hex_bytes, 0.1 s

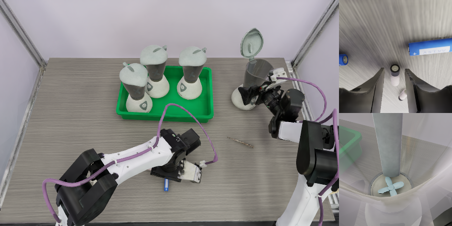R 323 755 565, -41 7 91, 91 1 41, 88. L -38 832 252, -6 100 1, -22 -1 -98, 28. Camera 850, 0 86 50, 100 -1 0

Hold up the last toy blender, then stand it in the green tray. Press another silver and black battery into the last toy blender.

7FC7FC802800800800010805803802800800800AF6
